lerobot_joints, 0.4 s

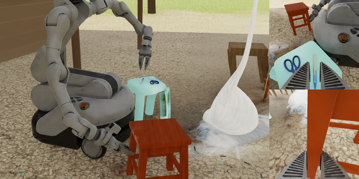R joints -48 -25 7 -39 -7 24 55, 457 -302 161, 56 56 -61, 70 -71 -1, 38. L joints -67 88 175 -58 -60 -57 -72, 283 435 425, 10 -71 -69, -99 -13 0, 28. Camera 971 -1676 1060, -32 88 -34, 94 34 0
{"right_j1.pos": -48.2, "right_j2.pos": -25.4, "right_j3.pos": 7.0, "right_j4.pos": -39.0, "right_j5.pos": -6.8, "right_j6.pos": 23.7, "right_j7.pos": 55.0, "right_grip.pos": 32, "left_j1.pos": -66.8, "left_j2.pos": 88.4, "left_j3.pos": 175.3, "left_j4.pos": -57.7, "left_j5.pos": -60.0, "left_j6.pos": -57.0, "left_j7.pos": -72.4, "left_grip.pos": 23}

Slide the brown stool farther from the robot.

{"right_j1.pos": -47.0, "right_j2.pos": -25.5, "right_j3.pos": 6.7, "right_j4.pos": -35.7, "right_j5.pos": -6.8, "right_j6.pos": 26.8, "right_j7.pos": 54.6, "right_grip.pos": 0, "left_j1.pos": -66.8, "left_j2.pos": 88.4, "left_j3.pos": 175.3, "left_j4.pos": -57.7, "left_j5.pos": -60.0, "left_j6.pos": -57.0, "left_j7.pos": -72.4, "left_grip.pos": 24}
